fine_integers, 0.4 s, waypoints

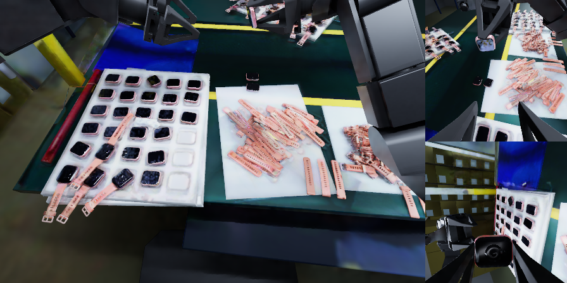R 666 -69 250, 20 90 -39, 3 -40 -92, 43. L 623 66 248, 15 -89 -43, -99 -14 -5, 48. Base. Camera 219 26 464, 51 0 -86, 0 -100 0
66644,-6874,24969,-19714,945,-2168,4271,62261,6637,24780,16433,-14675,10926,4835,0,0,0

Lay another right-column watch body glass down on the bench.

70451,-12806,17387,-24090,884,-3277,3208,58691,9137,18582,18586,-18252,7369,4970,-1,0,-5
